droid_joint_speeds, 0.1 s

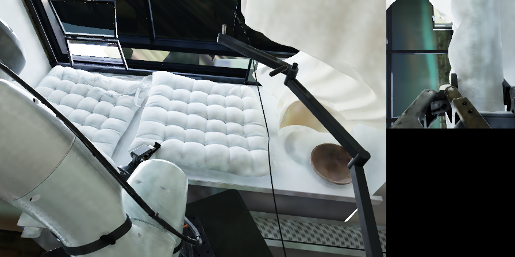R joints 53 34 -21 -159 -89 108 101, 341 -106 112, 52 -85 -11, -3 11 -99, 50. Camera -186 -10 849, 59 -24 -77, -38 -93 0

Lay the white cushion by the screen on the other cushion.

[0.03, 0.00, 0.00, 0.01, 0.05, -0.06, -0.01, 0.89]
